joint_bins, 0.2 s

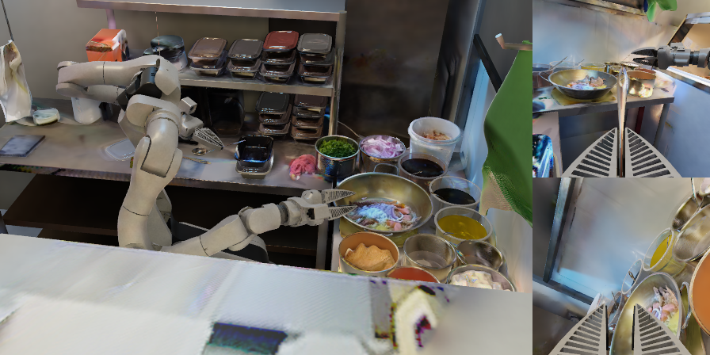R joints -99 -17 19 -139 95 -31 -20, 538 -192 222, 93 35 -15, 5 -50 -87, 31. L joints 163 4 -44 -141 -40 -16 -63, 163 220 195, 70 -66 -27, -65 -75 13, 5. Camera 105 -1482 1219, 11 82 -56, 99 -13 0

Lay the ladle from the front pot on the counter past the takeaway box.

140 130 122 132 123 135 110 67 136 118 125 132 132 121 125 0
